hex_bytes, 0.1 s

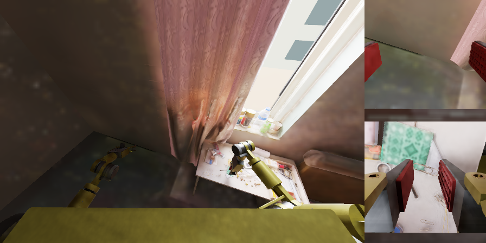R 381 905 374, 0 100 0, -23 0 -97, 26. L -406 785 518, 2 65 76, 100 -2 0, 83. Base. Camera 973, 1 70 71, 100 -1 0

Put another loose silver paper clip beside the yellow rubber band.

6D68088028027FB7EFB8C800800800800800800000800800800
